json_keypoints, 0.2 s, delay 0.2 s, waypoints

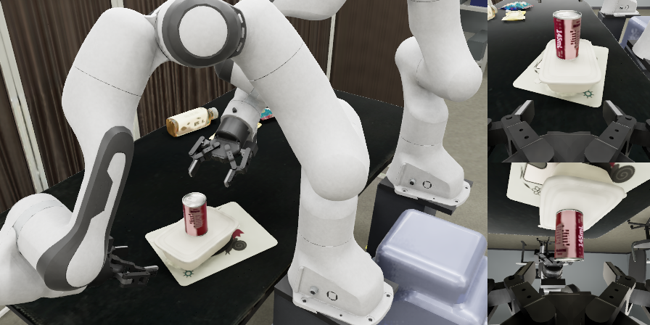R 298 269 157, -20 88 -44, -98 -22 -1, 85. L 284 503 80, -2 -86 -50, -100 2 0, 85. Camera -356 947 781, 54 -66 -53, -78 -63 0
{"right": {"points": [321.9, 164.1, 210.0, 349.5, 281.0, 157.8, 247.2, 257.8, 157.1]}, "left": {"points": [285.6, 607.1, 140.0, 231.1, 504.3, 79.8, 336.0, 502.5, 79.3]}}

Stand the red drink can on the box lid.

{"done": true}
